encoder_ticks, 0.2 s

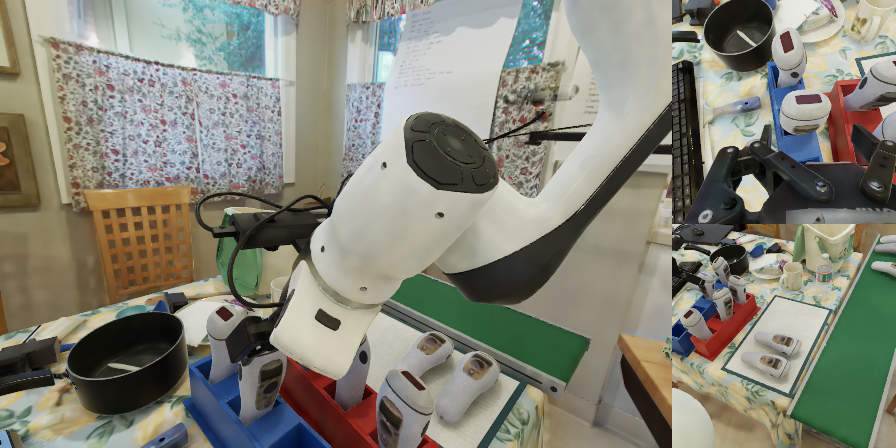R joints 35 34 -16 -110 -67 159 -63, 668 211 197, 57 -25 -78, -49 -87 -7, 84. Camera 456 521 471, 39 -88 -27, -91 -41 4
2445,2438,1871,795,1291,3852,1331,84

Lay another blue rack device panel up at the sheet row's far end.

2424,2504,1870,854,1294,3872,1328,84
